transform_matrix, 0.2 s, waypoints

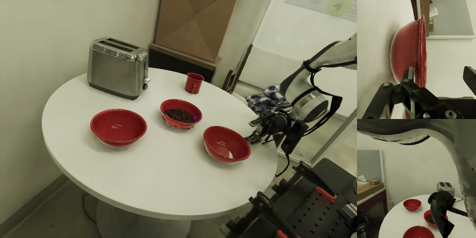R 391 -161 80, 12 99 -11, 4 10 99, 71. Camera 170 419 433, 58 -60 -55, -59 -78 23
matrix: -0.992 0.040 0.119 0.391 0.123 0.103 0.987 -0.161 0.027 0.994 -0.107 0.080; gripper: 0.071

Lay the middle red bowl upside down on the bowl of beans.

matrix: -0.989 0.020 0.147 0.393 0.149 0.098 0.984 -0.158 0.005 0.995 -0.100 0.076; gripper: 0.070
